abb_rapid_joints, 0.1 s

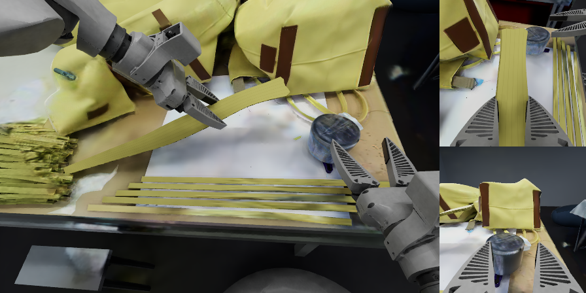R joints -78 -10 -25 -120 4 -14 -21, 517 -65 96, 96 11 -26, 10 -99 -3, 89. L joints -22 60 85 -74 -35 16 -62, 592 232 107, 14 -53 -84, -97 -26 1, 58. Camera 244 131 512, 53 17 -83, 12 -98 -13
T_ROB_R: MoveAbsJ [-77.9,-10.2,-25.1,-119.6,3.7,-13.6,-20.8], vmax, fine, tool0;
T_ROB_R: g_MoveTo 89.3;
T_ROB_L: MoveAbsJ [-21.8,60.3,85.4,-74.0,-35.3,16.2,-62.1], vmax, fine, tool0;
T_ROB_L: g_MoveTo 58.3;

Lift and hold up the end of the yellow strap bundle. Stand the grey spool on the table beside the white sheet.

T_ROB_R: MoveAbsJ [-76.8,-13.2,-23.4,-119.2,6.7,-12.9,-14.8], vmax, fine, tool0;
T_ROB_R: g_MoveTo 119.7;
T_ROB_L: g_MoveTo 17.7;
